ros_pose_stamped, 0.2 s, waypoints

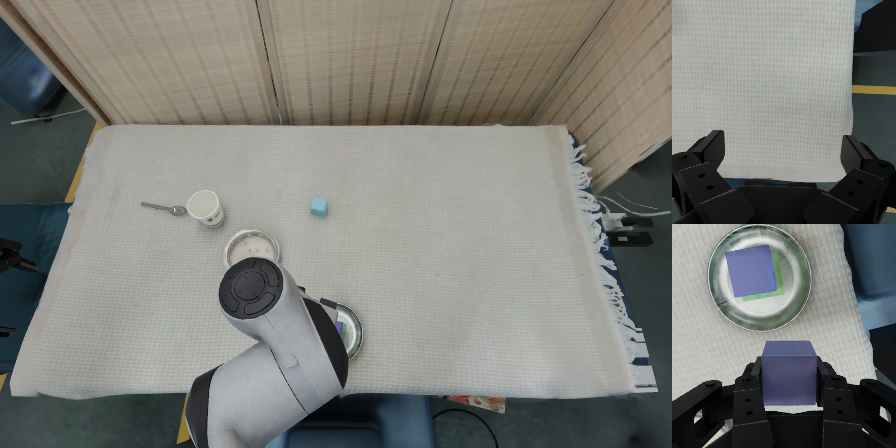R 327 21 162, 0 -1 -100, -97 25 -1, 32. L 322 414 318, 2 -2 -100, -100 -3 -2, 85. Camera 240 -74 858, 40 3 -91, 7 -100 0
right_pose: {position: {x: 0.3271, y: 0.0211, z: 0.1619}, orientation: {x: -0.610, y: 0.792, z: -0.004, w: 0.000}}
right_gripper: {position: 0.0323}
left_pose: {position: {x: 0.3215, y: 0.4142, z: 0.3179}, orientation: {x: -0.716, y: 0.698, z: -0.014, w: 0.002}}
left_gripper: {position: 0.0850}

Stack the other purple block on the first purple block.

right_pose: {position: {x: 0.3280, y: -0.0298, z: 0.1794}, orientation: {x: -0.651, y: 0.759, z: -0.001, w: 0.000}}
right_gripper: {position: 0.0002}
left_pose: {position: {x: 0.3217, y: 0.4141, z: 0.3179}, orientation: {x: -0.717, y: 0.697, z: -0.014, w: 0.002}}
